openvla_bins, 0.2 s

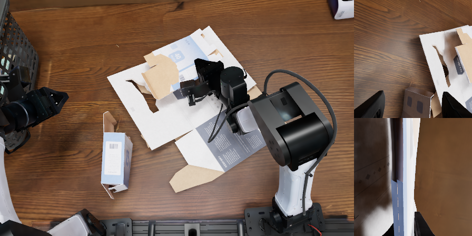R 64 -164 885, -49 -68 54, -21 -52 -83, 6. L -302 -43 744, 36 -33 87, 82 -34 -46, 51. Camera 870, -7 -33 -94

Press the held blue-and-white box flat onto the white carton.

128 129 133 129 128 128 0 128 128 128 128 128 128 126
